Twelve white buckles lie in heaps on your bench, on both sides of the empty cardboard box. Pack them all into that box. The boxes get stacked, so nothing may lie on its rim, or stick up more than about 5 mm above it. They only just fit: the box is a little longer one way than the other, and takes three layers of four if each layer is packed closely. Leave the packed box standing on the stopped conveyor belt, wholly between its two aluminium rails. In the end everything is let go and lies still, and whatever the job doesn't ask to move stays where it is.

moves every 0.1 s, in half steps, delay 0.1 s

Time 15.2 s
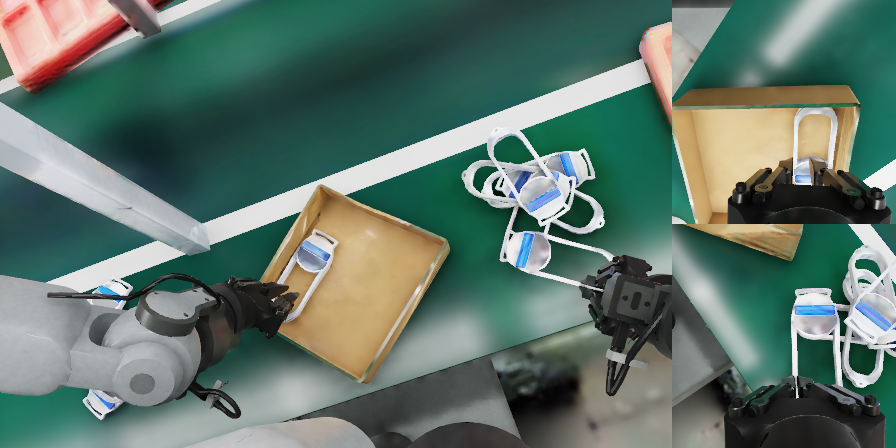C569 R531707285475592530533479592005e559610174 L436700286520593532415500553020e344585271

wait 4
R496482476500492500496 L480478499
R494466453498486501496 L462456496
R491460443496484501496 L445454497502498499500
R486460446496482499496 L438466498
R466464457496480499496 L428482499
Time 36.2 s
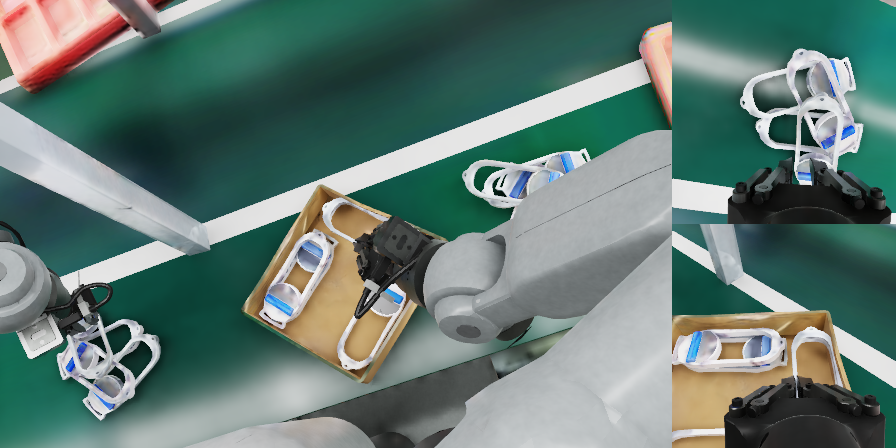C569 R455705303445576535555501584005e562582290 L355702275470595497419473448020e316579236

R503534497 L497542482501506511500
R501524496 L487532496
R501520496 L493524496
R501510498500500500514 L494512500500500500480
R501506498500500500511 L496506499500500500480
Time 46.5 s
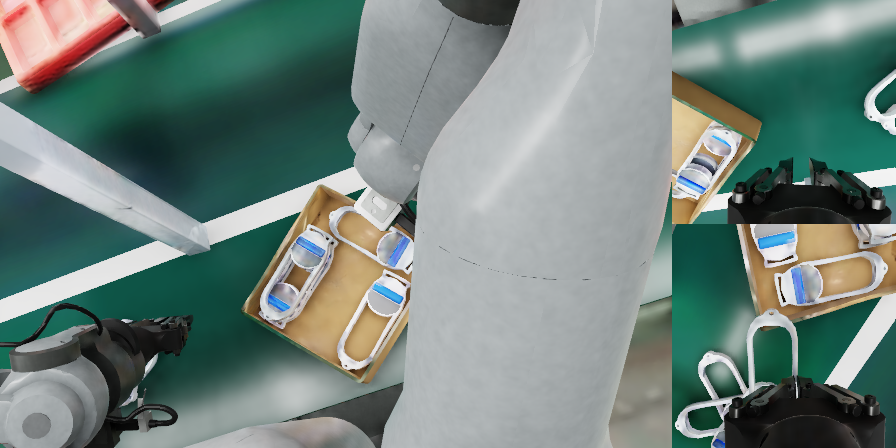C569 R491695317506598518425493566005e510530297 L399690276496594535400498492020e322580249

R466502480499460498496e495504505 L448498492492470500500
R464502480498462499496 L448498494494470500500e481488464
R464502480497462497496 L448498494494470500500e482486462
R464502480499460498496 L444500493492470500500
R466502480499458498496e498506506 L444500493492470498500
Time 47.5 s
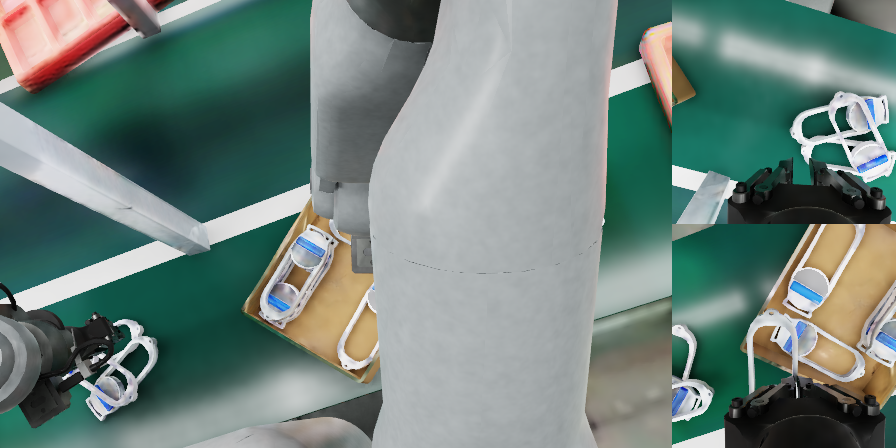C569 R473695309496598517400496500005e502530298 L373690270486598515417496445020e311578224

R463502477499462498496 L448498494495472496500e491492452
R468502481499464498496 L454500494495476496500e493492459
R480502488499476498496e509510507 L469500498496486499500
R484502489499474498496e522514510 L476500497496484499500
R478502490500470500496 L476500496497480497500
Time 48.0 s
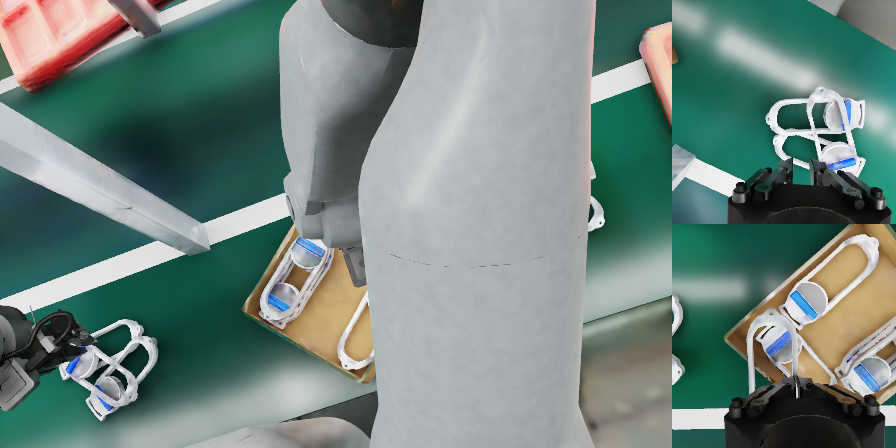C569 R466695305493599516405498470005e501531299 L363690268487599507429495430020e309577213

R485502494500480500496 L479500500499486498500
R489502493499476498496e509508505 L483500502498486499500
R489502495501470498496e517510507 L485500500496484499500
R488502499500478500496 L485500500499486498500
R493502496498476499496 L485500500499488498500
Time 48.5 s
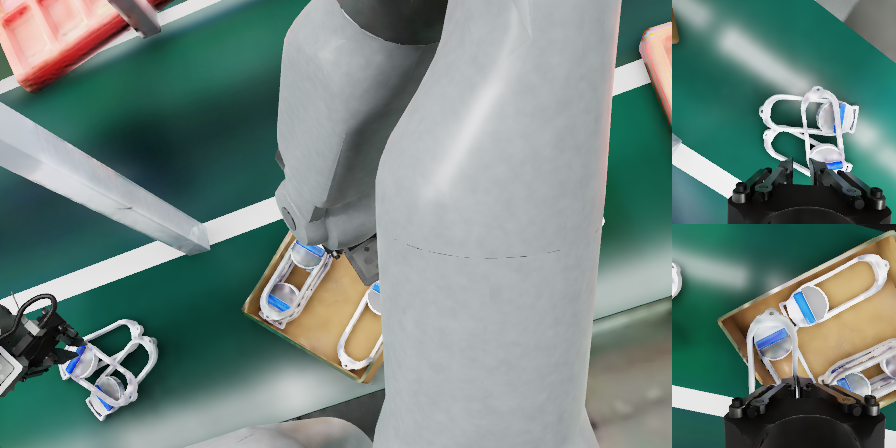C569 R462695303490599514414499448005e503533300 L359690267488599503439495421020e309578210

R490502497500468500496 L488498499497486497500e501492498
R498500499501478498496e513506504 L491498502498488499500e501488504
R498500499501476496496e521508506 L489500503498488499500
R492500500500466500496 L492502500497488497500
R492502498500462500496 L489500501499486498500
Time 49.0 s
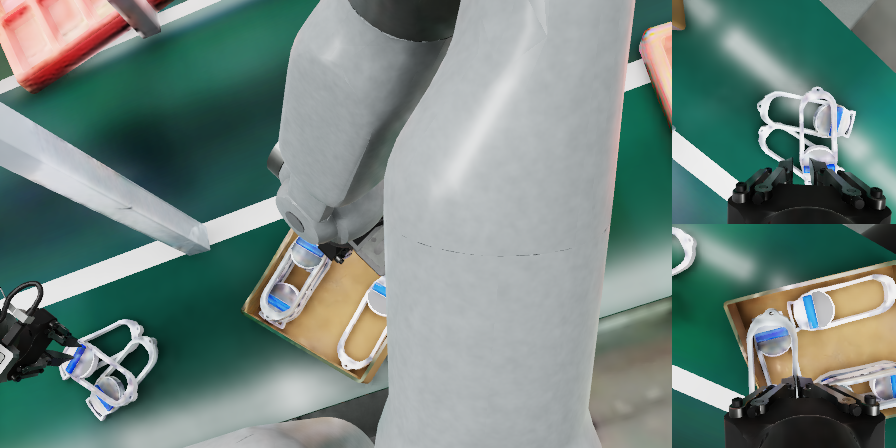C569 R460695302488599511430499428005e504533300 L357690266491600499447494415020e309577209

R500502500502464499496 L491498502499488498500
R501502502502478499496e506502502 L493498502500492500500
R503502503501494498496e512506503 L495500503
R501500502
hold
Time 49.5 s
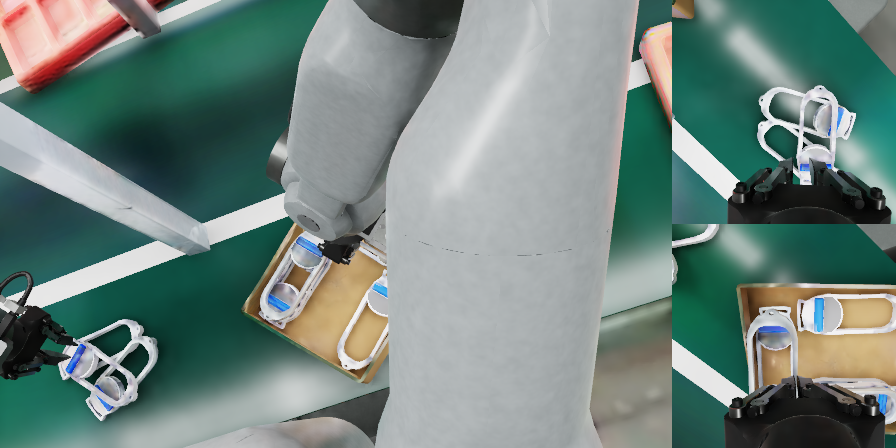C569 R459695302486599509446500416005e505533300 L356690266492600498453494412020e309577208

hold
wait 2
R495514503501498502496 L504520493504502501500
R490528506503496505496 L508540488508502502500
R494538500 L513556477508502502500
R501540498 L512558480509502505500
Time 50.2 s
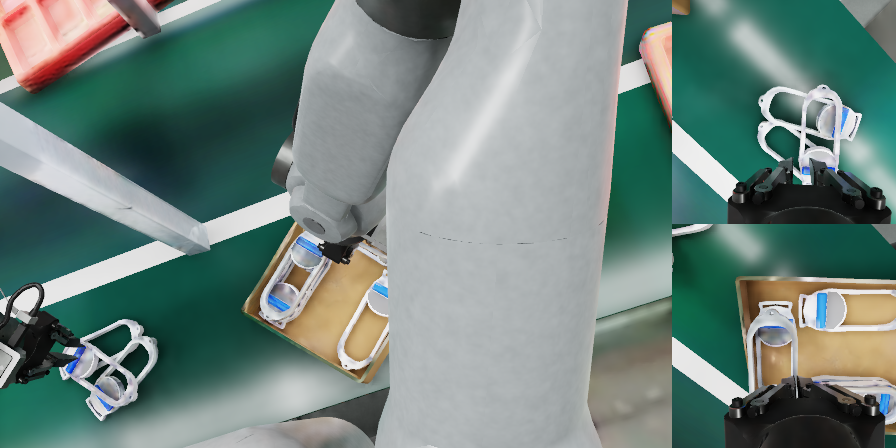C569 R458698303484598510447500415005e505536302 L356695266490599503452498412020e309579208

R501536498e507542527 L507556483507502504500
R501532498e510540524 L505552489508504502500
R497528495 L499542496
R499524498 L495536495
R499518498 L493526502
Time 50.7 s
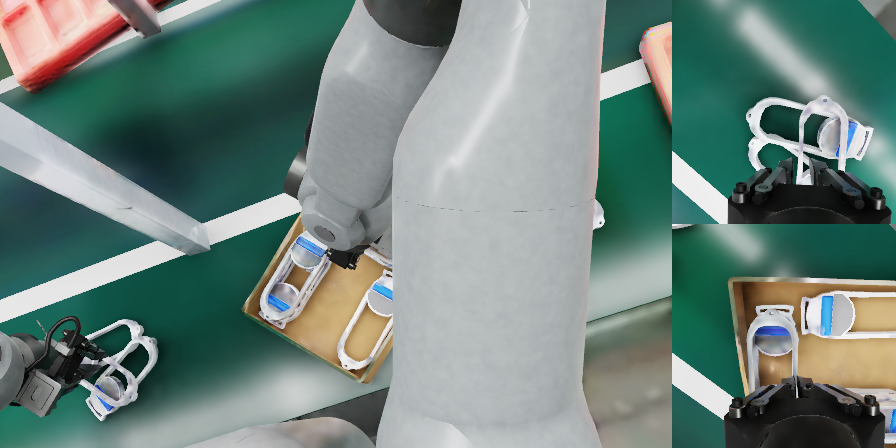C569 R458706303484598510447500415005e504544308 L357707264488599510451503413020e309583211

R498514499 L496522501
R498508499500498500514 L498512501500500500481
R498504499500498500510 L498506501500500500481
R498502499499500502508 L498502501500500500488
R498500499
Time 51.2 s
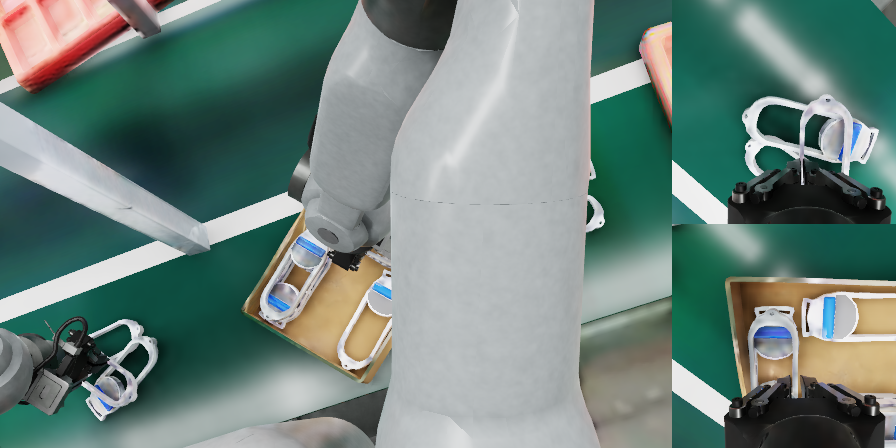C569 R458708303484598510447500415013e504546309 L357710264488599510451503413005e309584213

R501478498 L500482500
R503458497501498498500 L500464500
R513450499501496498506 L509446505500506500496e497492466
R518452503499494498506e536456466 L517436507500512500496e496490468
R513470504501496498505e529476479 L514458508502508499496
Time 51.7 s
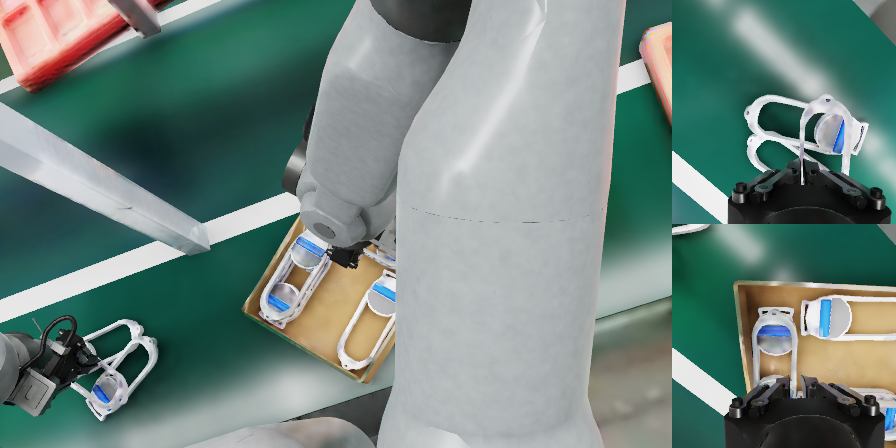C569 R460701302485598509449500414017e506541305 L357703263488599509449501414005e308583209

R501488504 L507484506
hold
hold
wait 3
R516488502499496498500 L524486504500510500496
R533478507497492495500 L547472509499518502496
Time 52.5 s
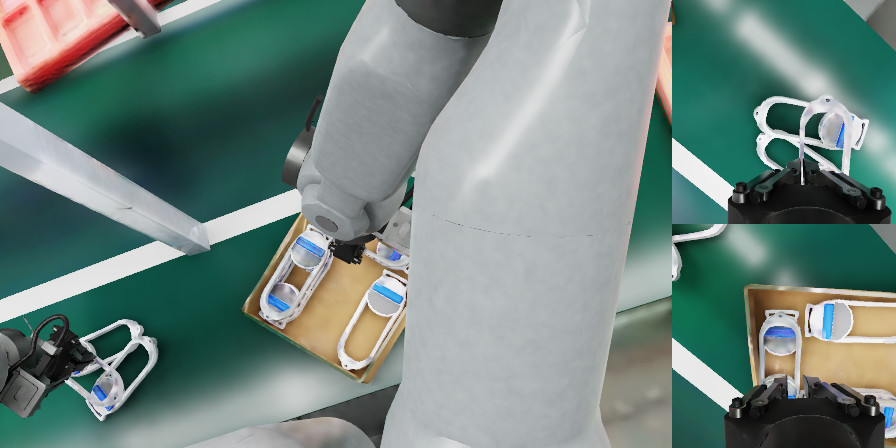C569 R461698303485599509451500413019e510537302 L359699264489599510446502416005e308582208

R544478514500490494500 L565472514500526500496
R545482517500490494500 L569482513500526500496
R548490513498490491500 L570492511500528500496
R549492518500488492500 L570498509500532500496
R549496518500486492500e522494487 L570500511500534500496
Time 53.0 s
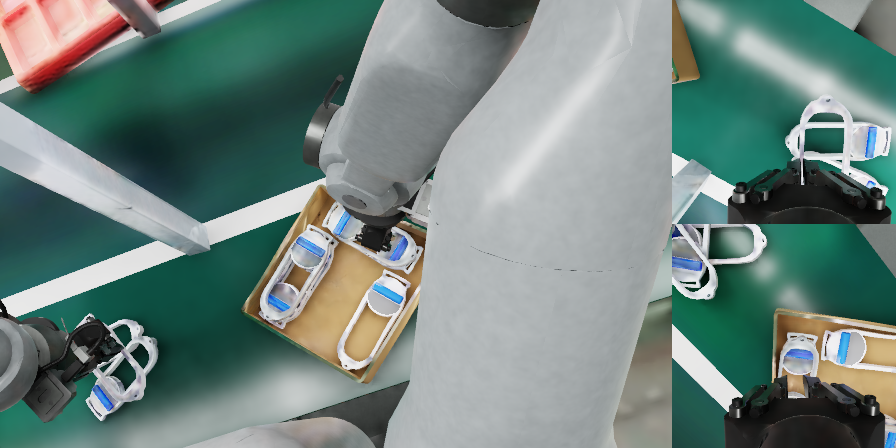C569 R472695305490599506460502408019e513532297 L375694267490599513429502430005e312579224

R552498516501488490500e525496490 L572500511500534500496
R547498517500488492500 L572502511500534500496
R548498515499486489500 L570502509499536502496
R551498518501486490500 L570500511499538502496
R551498518501484490500e521500493 L570500511500538500496
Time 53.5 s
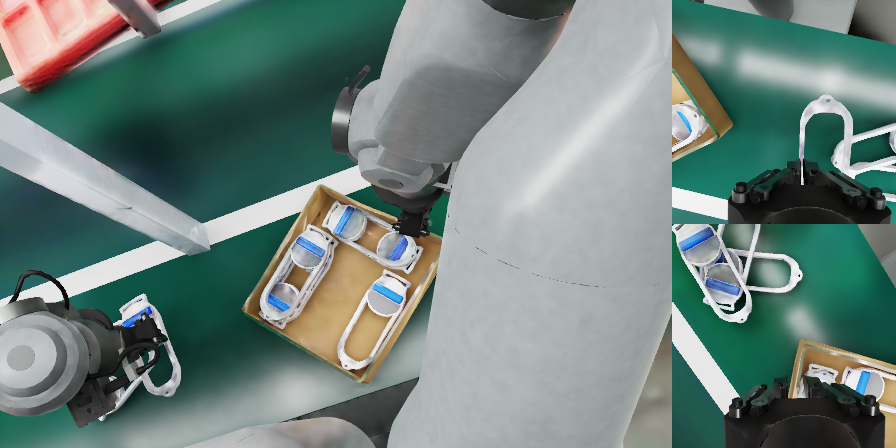C569 R484694308498600505473504404019e516530295 L392694270494599515411501455005e320579244

R552500516501484488500e526504495 L569502513500538500496
R546500515501486490500 L569502513500538500496
R546500513501486490500 L569502515500538500496
R552498516503486490500 L569502515500536500496
R548498515503484490500e525502492 L570500515502536501496
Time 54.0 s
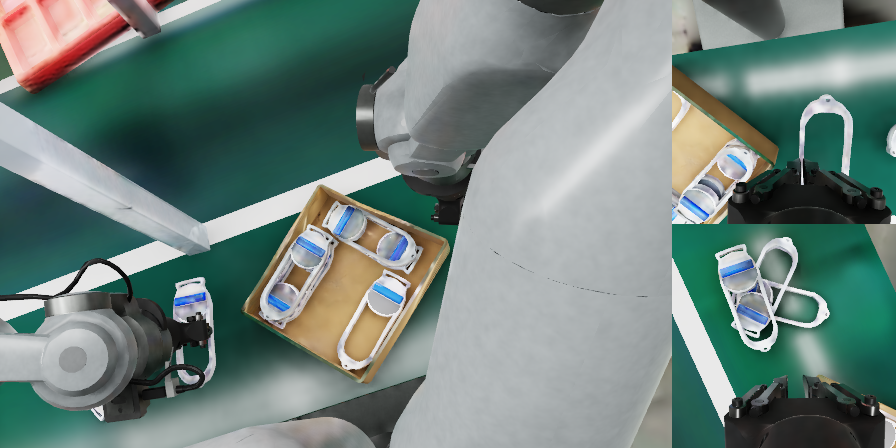C569 R497694311507600506488507401019e519530294 L409695273499599516401501488005e332578260

R546498515503484490500e533506494 L570500515502536501496
R532500511502486492500 L571500513500536500496
R531500509503488490500 L570502515500534500496
R525498507501488490500e504504501 L570502515502532501496
R524500504501486490500e508504502 L570502515502530501496
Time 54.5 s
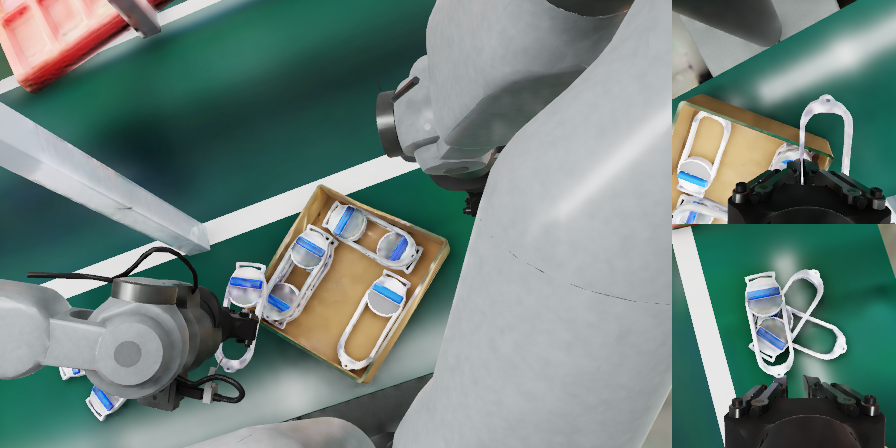C569 R506694315514599510502510401019e521530294 L427695275504599516402500520005e346579272

R512500501502488494500 L570500515501528498496e542526528
R512500501502488494500 L569500515501526498496e535534522
R508500500502492494500 L543500510500514500496
R506500500502494494500 L539500509500512500496
R504500499501494496500e504504501 L539502509500514500496e518536509
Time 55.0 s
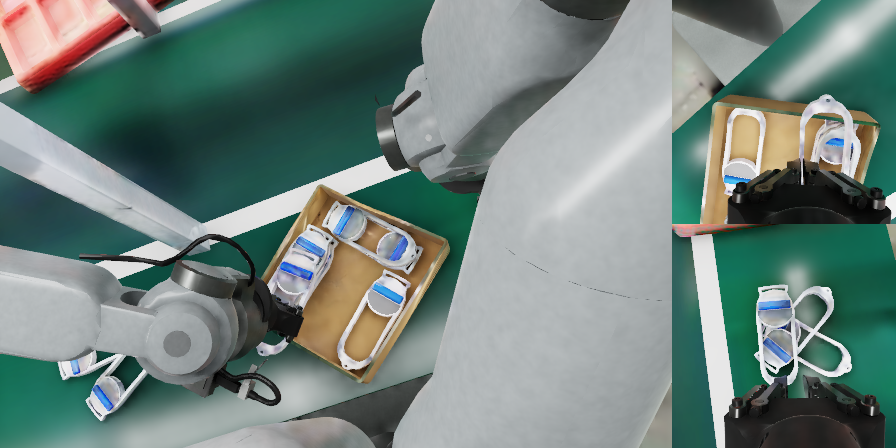C569 R509694315518597513512511401019e521531294 L441694278507599515409500540005e355583279

R506500500501494496500e506504502 L544502506501512498496e516546509
L531502502501506498496
L526500505500506500496
R500500500501498498500 L524500504500506500496
R502500501 L522500504500504500496e506530502
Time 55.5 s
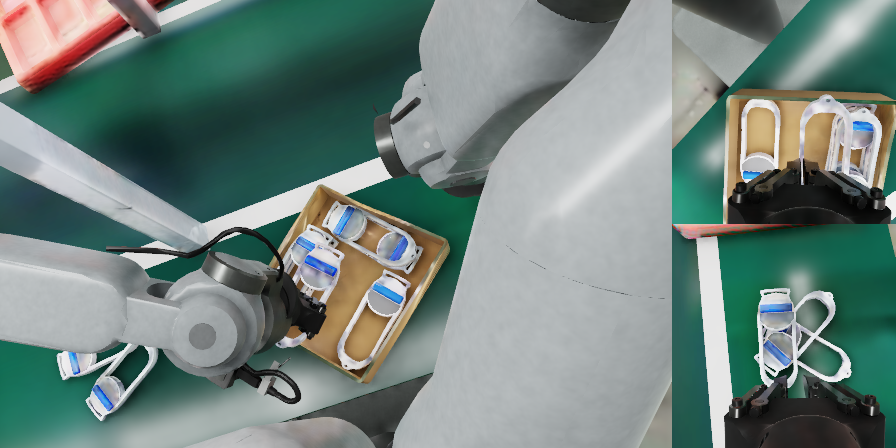C569 R510694315520597514515511402019e521531294 L448695279508599515412500548005e359588281

L518500501500504500496e501534498
R501500502501498498500 L516502502
L513500504500502500496
L514500502500504500496
R501500502500498500500 L514500502
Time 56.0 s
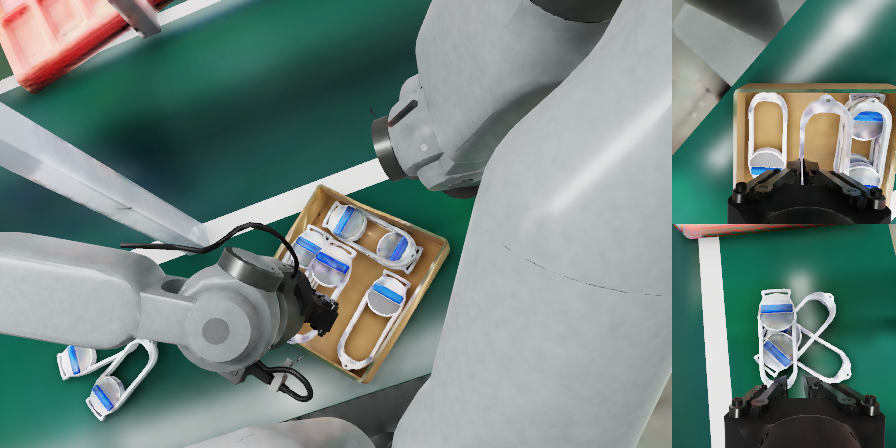C569 R510694315520597515516511402019e521531295 L452695280509599515414500551005e361592281

L512500501500502500496e502514501
L508500500e500514500
L504502499
hold
hold
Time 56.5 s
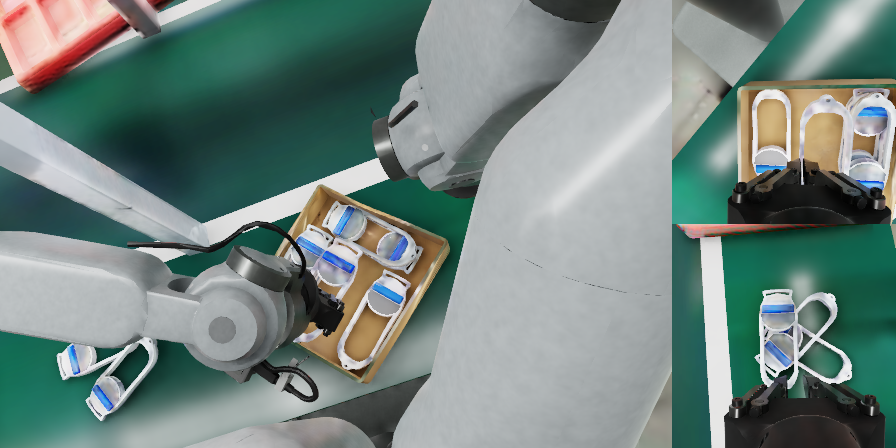C569 R510694316520597515517511402019e521532295 L453695280509599515415500552005e362594281

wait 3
R520516503 L502522501
R538534504 L502546499501502498496
R545548502 L499560496
R539554502 L497560495
R526552503e535552524 L498550499
R518548501e538552521 L499542498
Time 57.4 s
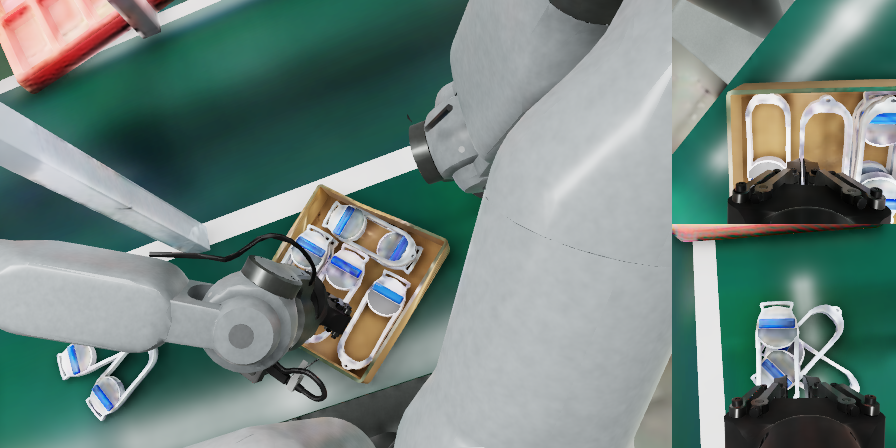C569 R518703318521597515518512402019e523538299 L454706280510598515415500553005e363600281

R506538500 L501530498
R504528499 L499524498
R502516501500500500481 L501514498500500500514e509496505
R500508500500500500481 L500506500500500500510e509490505
R498502499500500500488e520508495 L500500500500500500508
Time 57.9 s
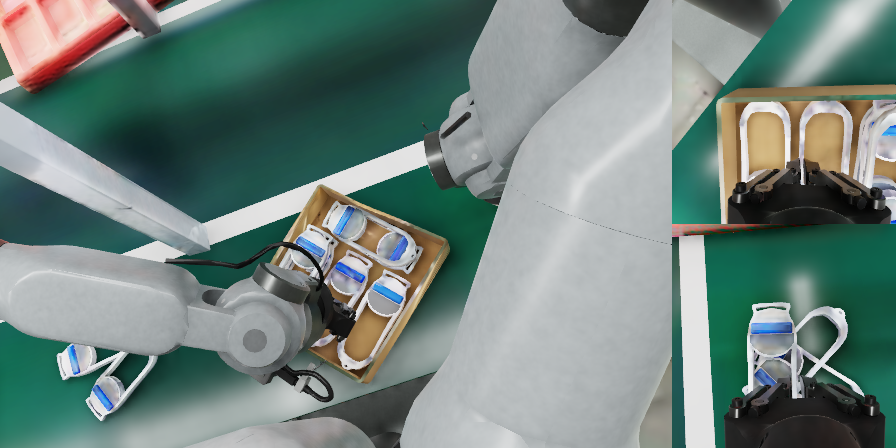C569 R520710318521597515518511402009e527545302 L454712280510598515415501553010e364603281

Re522506494
R496482499 L498476499
R498462499 L497454497
R490442499500502500497 L491436495502502499506
R480434499500504500497 L484432491505504497506
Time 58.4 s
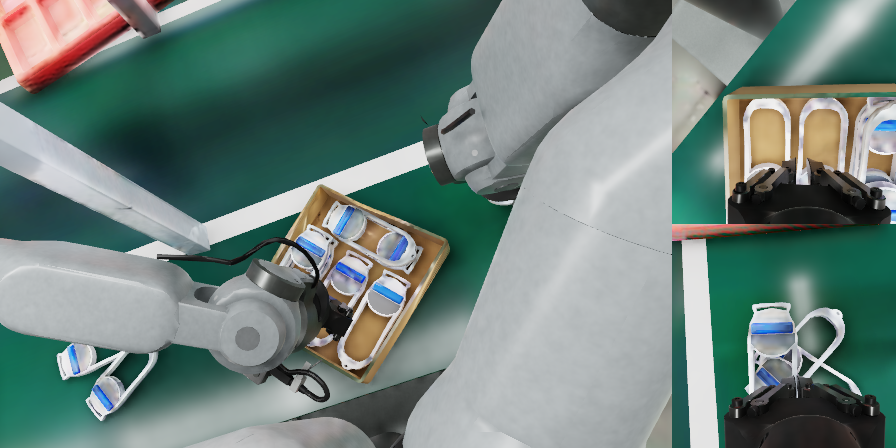C569 R520705317520597514517511402005e530543299 L453706280510598515415501553015e363599281

R483456502 L489458493502502499505
R495482505 L497484495
hold
hold
hold
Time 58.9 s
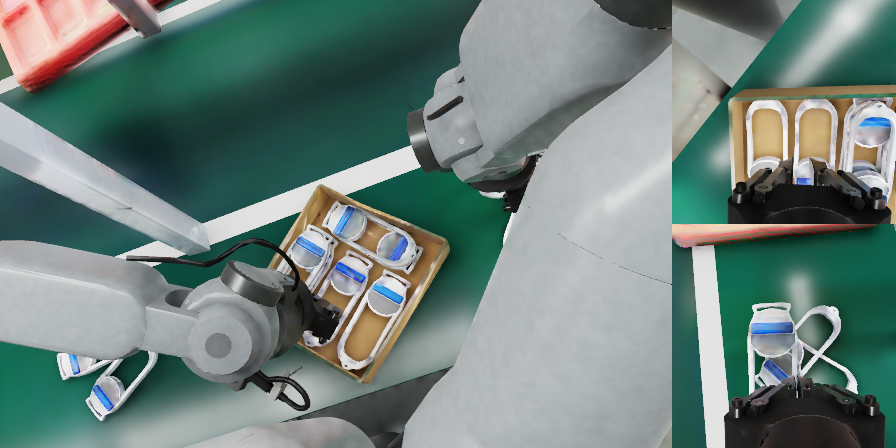C569 R517699318520597514515511402005e529536295 L451700279511598516416501553020e359594280

R475486493498506499497 L481478495502502499500
R447476488498510499497 L464458488505504497500
R427478488499510502497 L448458484505506495500
R425488487499512502497e446490516 L443470480505506495500
R423496485498514501497e427492523 L434484477505504497500
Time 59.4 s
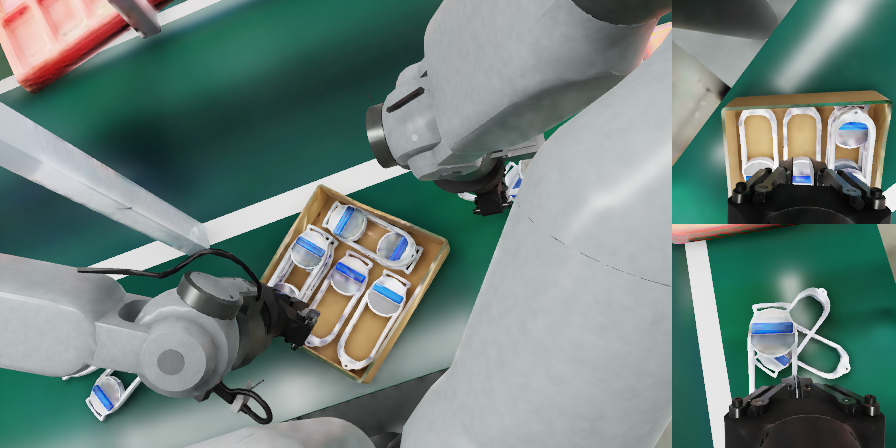C569 R508695315521597511506510401005e526536296 L444693277513597519417501556020e350589275

R427498486498512499497 L432492475505506497500
R428500489498514499497 L430498476505506495500
R427502486498516501497e423496516 L430500476504506495500
R424502489498516501497e406490511 L430502475504506495500
R429498493500516500497 L430500476505506495500
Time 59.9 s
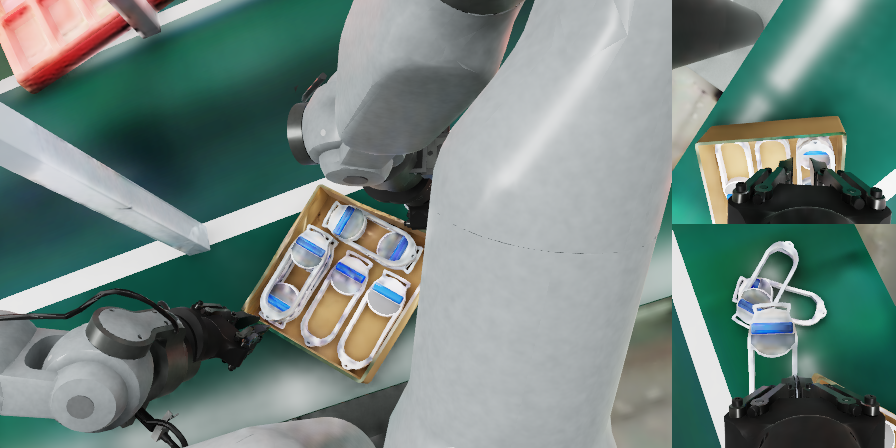C569 R489695310521598504490506401005e511535300 L427691273519595524420501560020e331584259

R428500490500516500497 L430500475505506495500
R427500486498518501497e429500503 L430500476505504495500
R425502486498518501497e427498501 L430502476504504495500
R430500491498516499497 L430502476504504495500
R439500489498516501497 L429500478505504497500
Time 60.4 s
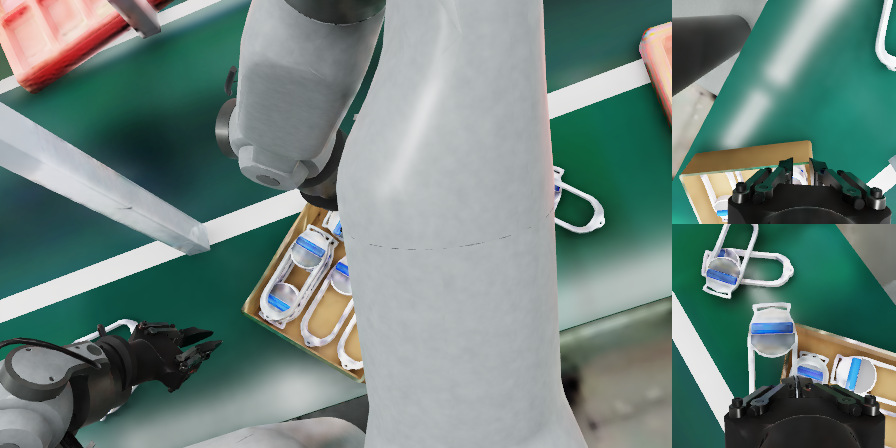C569 R472695306520598498472504404005e495535302 L410691268525593528424501565020e314579230

R444500493499516502497 L429500478505504497500e475476366
R458500493499516502497 L431500481504504495500e485482359
R464502494498516501497e495512509 L428502482504502495500
R474502497498516501497e506514510 L425502486505500497500
R476502497499516504497 L431502485505500495500
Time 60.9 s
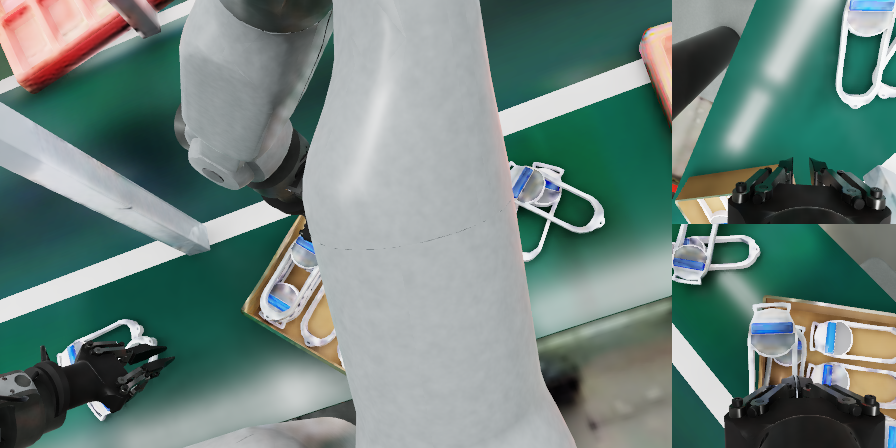C569 R461695304518598494457502410005e488537302 L392691263530591530428501569020e309575196

R488500499499508502497 L462500496504500495500e510440488
R492500500500506500497 L447502488e510402530
R492500498500508500497e514510508 L450502486500502500500
R492500498499506502497e518512509 L454504487502502501500
R495500496 L467504491
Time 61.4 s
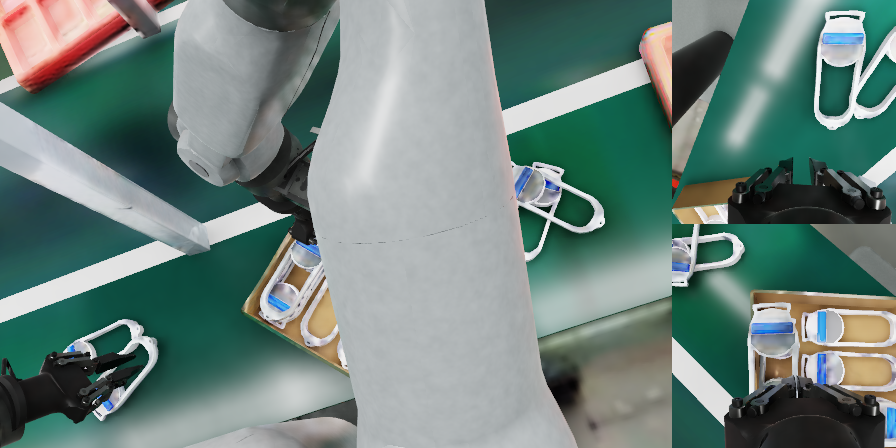C569 R458695303517598493450502414005e489538303 L382690261533589532428501570020e312564188

R496500499498504501497 L475504491
R496500499 L479502494501502498500
L478500496
R499500498500502500497 L480502497
R497500497 L487500496
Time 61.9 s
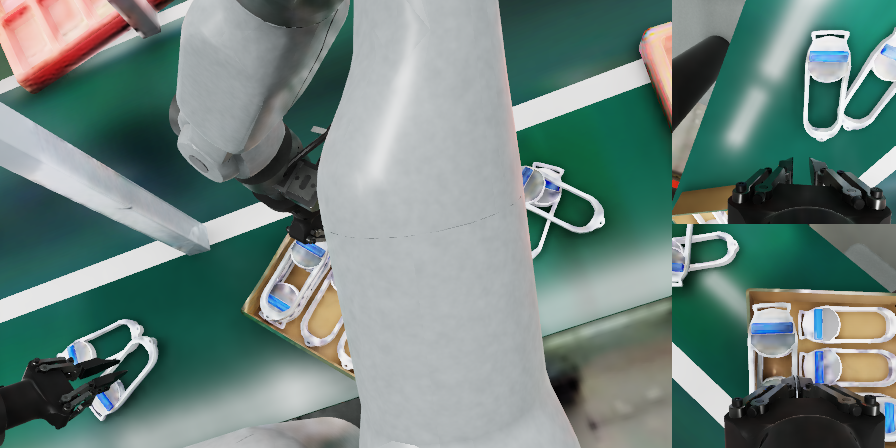C569 R457695303516598491448501415005e491539304 L376691259534588533429501570020e314557190

R498500499500502500497e513508506 L487500496
R498500499e514510508 L487500496
L487502496
R498500501500504500497 L490502497
L494500498
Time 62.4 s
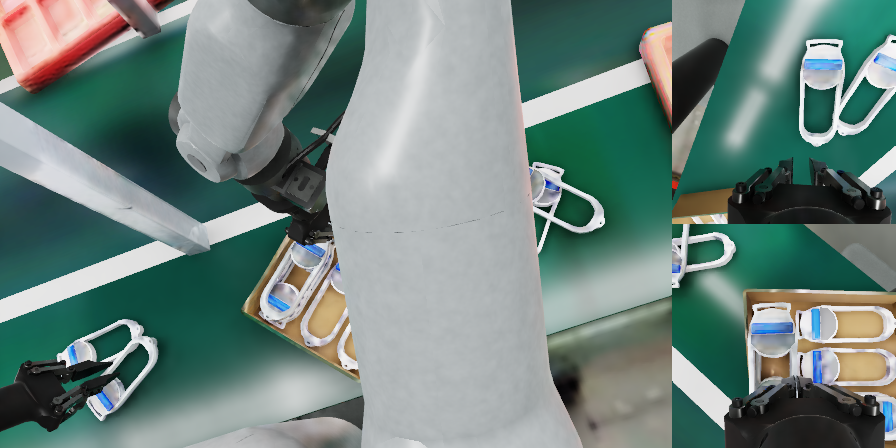C569 R457695303516598491447500415005e492540305 L373691259534588533429501570020e315554190

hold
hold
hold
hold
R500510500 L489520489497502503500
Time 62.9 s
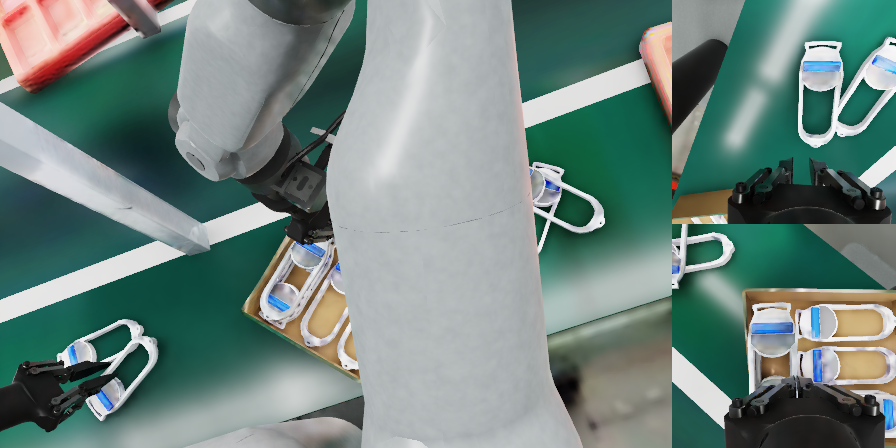C569 R457695303516598491446501416005e492540305 L373691259534588533429501570020e315554190

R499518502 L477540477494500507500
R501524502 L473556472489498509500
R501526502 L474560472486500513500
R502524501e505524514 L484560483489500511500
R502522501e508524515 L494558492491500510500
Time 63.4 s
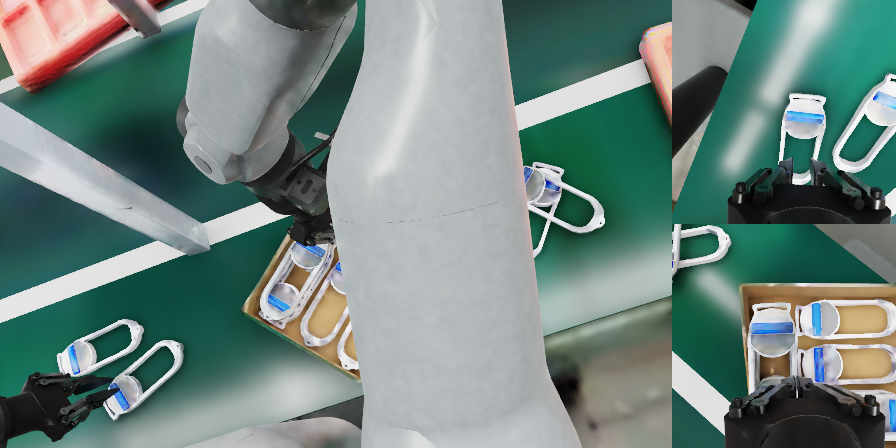C569 R456699303515598491446501416005e491543307 L367702253527593525430501571020e312562190

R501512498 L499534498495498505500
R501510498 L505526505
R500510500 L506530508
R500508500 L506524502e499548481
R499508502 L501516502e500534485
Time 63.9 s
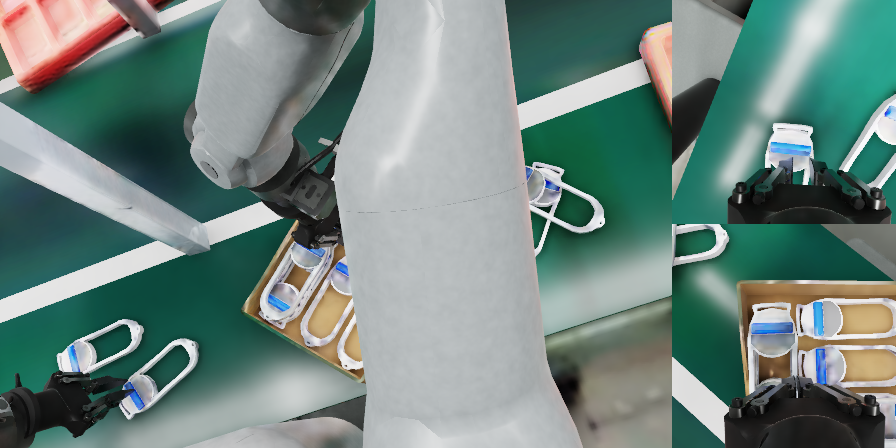C569 R457702303515598490445500416005e492547309 L368711253524595522429501571020e310579183

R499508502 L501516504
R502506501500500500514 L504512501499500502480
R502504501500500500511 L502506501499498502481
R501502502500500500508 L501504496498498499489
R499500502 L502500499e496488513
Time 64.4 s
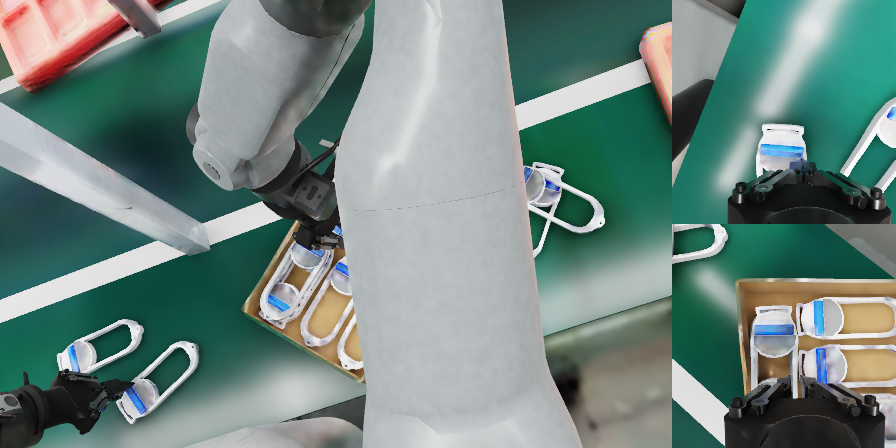C569 R456703303515598491446500416014e492548309 L368713254522595523429500571000e311587178

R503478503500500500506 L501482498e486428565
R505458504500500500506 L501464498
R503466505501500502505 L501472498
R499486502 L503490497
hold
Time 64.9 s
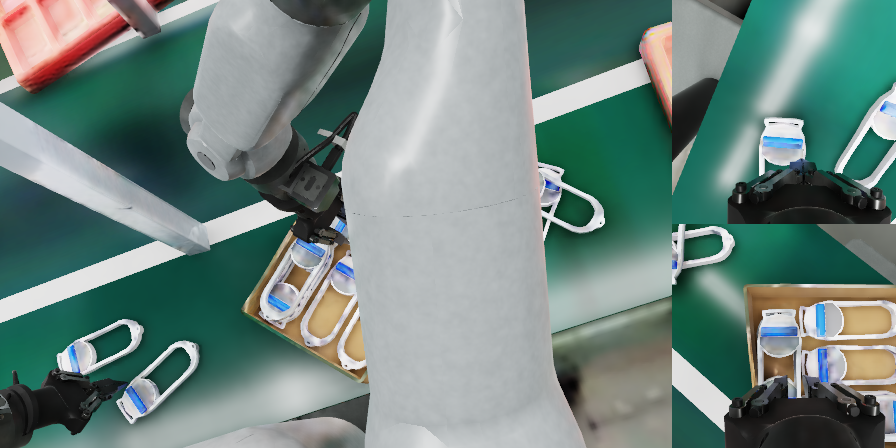C569 R457698304515598491446501416019e494544308 L368709254523595522429500571000e310575187

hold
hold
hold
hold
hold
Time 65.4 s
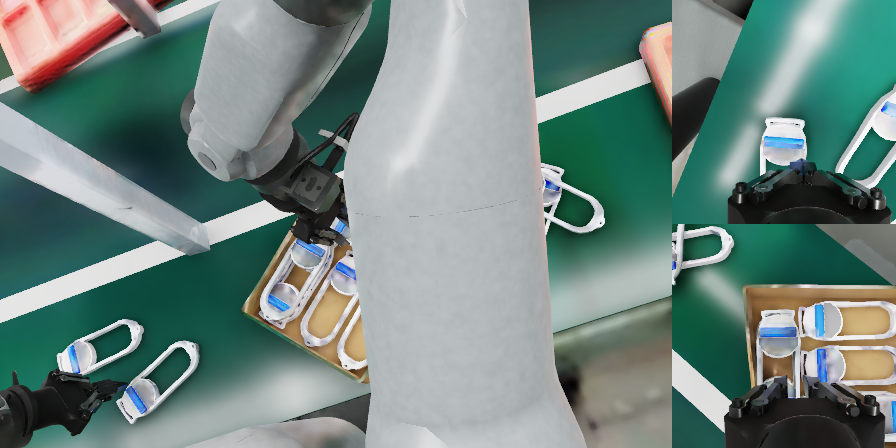C569 R457698304515598491446500416020e495544308 L368709254523595522429500570000e310575187

hold
L482500512497514503520
L463500523493528509520
L438502535492532512517
L437504534492534512505
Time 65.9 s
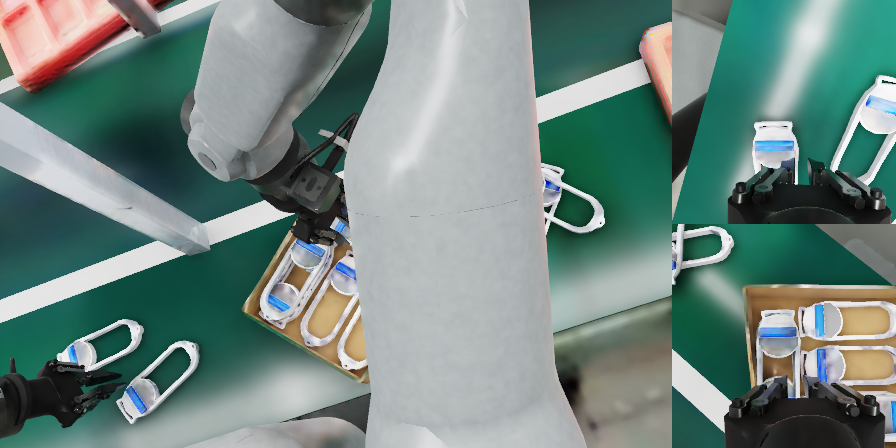C569 R457698304515599491446500416020e495544308 L364708256523596516439501579018e310574191

L438506535494534513500e505456593
L443508532496532513500
L466520520497520510500
L487532509498508506500
Re490496497 L500530500
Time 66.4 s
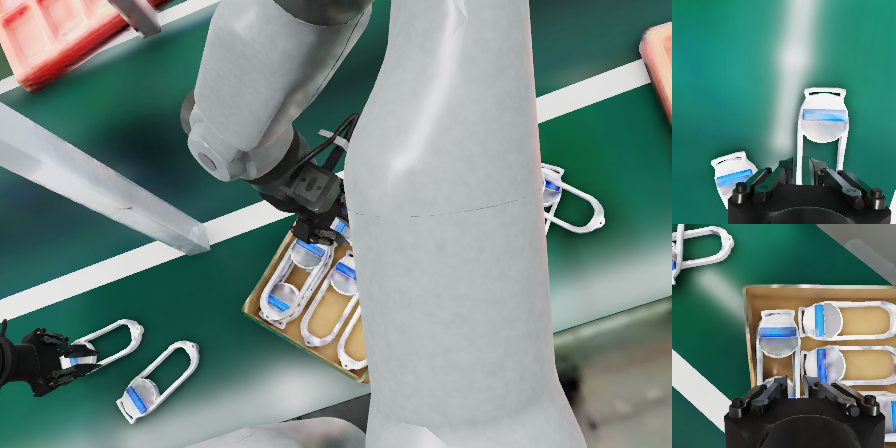C569 R457698304515599491446500416020e495544308 L353711263517598508460500592020e310567209

Re490496497 L500522500
L498512501500500500480
L498506499500500500480
L498500501500500500488
hold
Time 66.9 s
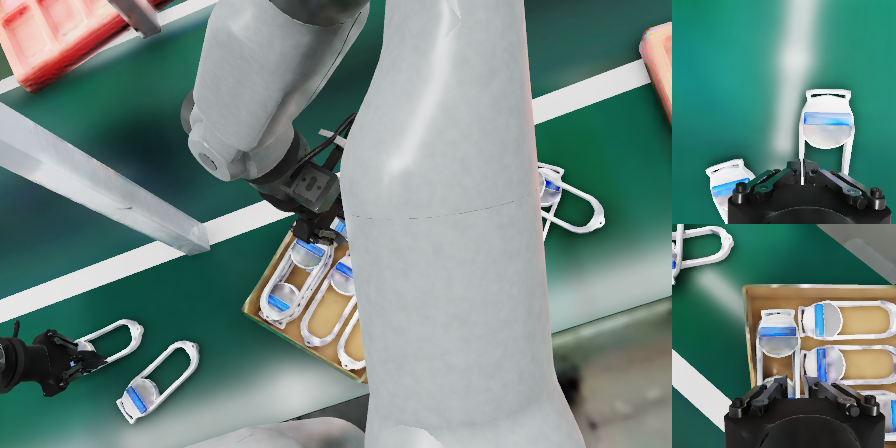C569 R457698304514599491446500416020e494543307 L354715263517598507461500592005e310569212

L498482501
L498466501
L499472502
L500478500
L501478498
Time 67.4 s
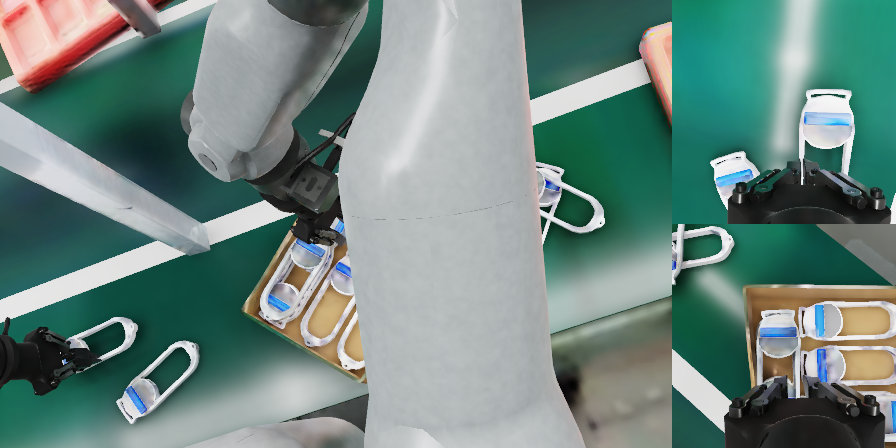C569 R457698304515599491446500416020e494543307 L354710263517598507461500592005e311567209

L502478501500498500496
L502482501
L502486501
L502488501
L501490498
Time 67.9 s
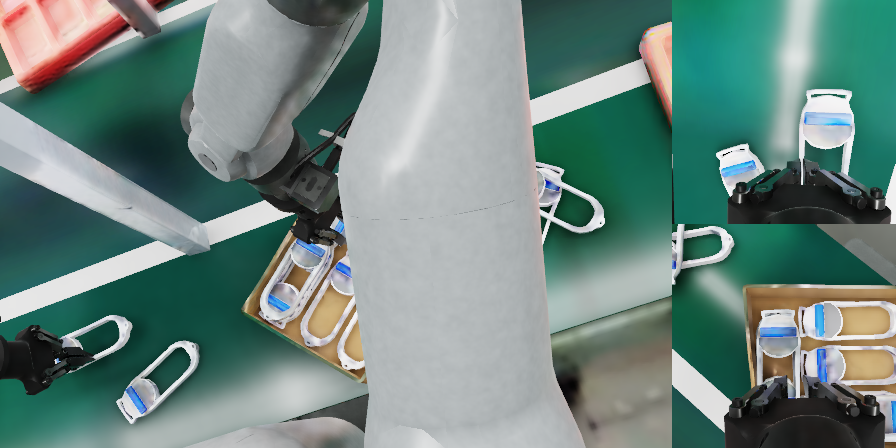C569 R457698304515599491446500416020e494543307 L354706263517598507460500592005e311564207

L501490498500498500496
L501488498
L502492499
L500496500
hold
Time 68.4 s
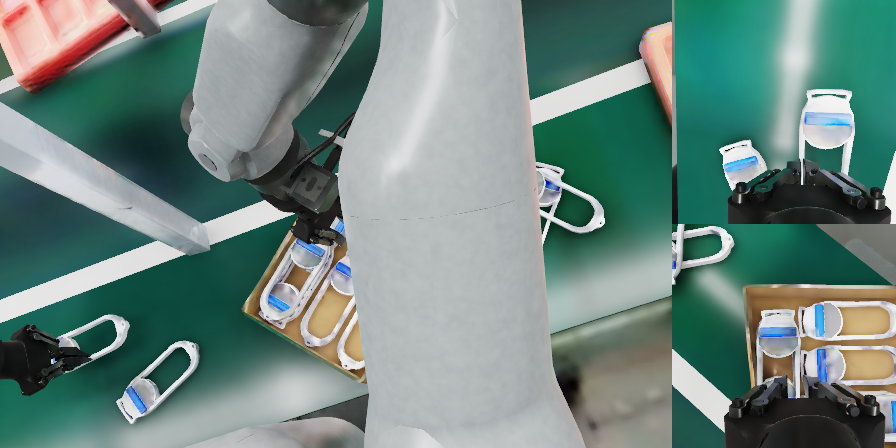C569 R457698304515599491446500416020e494543307 L354703263517598507460500592005e311563205

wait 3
R520500503 L516478502500496500496
R537498508 L532454505500492500496
R551498512 L553452511500492500496
R553498512502502499500 L563464511500492500496
R555498511e522484489 L572480511502494501496
